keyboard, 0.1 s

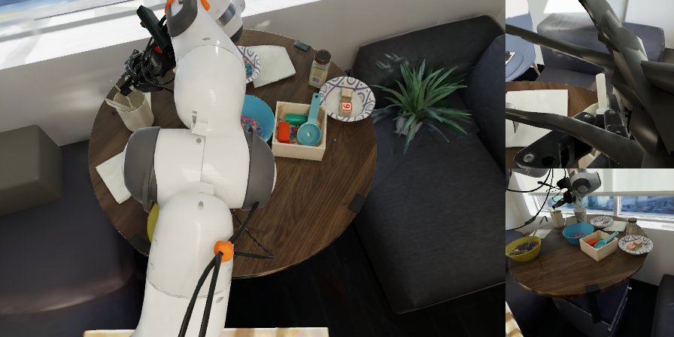R -311 720 577, -79 40 -47, -51 0 86, 9. Camera 861, 0 89 45, 100 0 0

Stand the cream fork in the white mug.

> f1 x9
